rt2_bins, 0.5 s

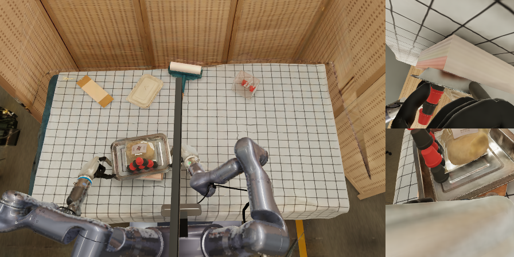R 344 59 67, -15 78 -61, 94 -9 -34, 46, tips -1 92 124, -9 131 144, -23 81 103, -33 82 79, -50 83 72. L 303 302 68, 22 -86 -46, 88 38 -29, 46, tips 18 89 124, 37 126 142, 35 78 87, 45 82 71, 57 84 57. Camera -50 -23 1322, 40 -1 -92, -1 -100 1

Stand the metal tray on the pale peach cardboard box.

0 130 114 130 128 131 128 146 128 128 128 128 128 128 128 128 128 128 128 128 128 128 128 126 142 129 126 131 126 131 128 128 128 128 128 128 128 128 128 128 128 128 128 128 128
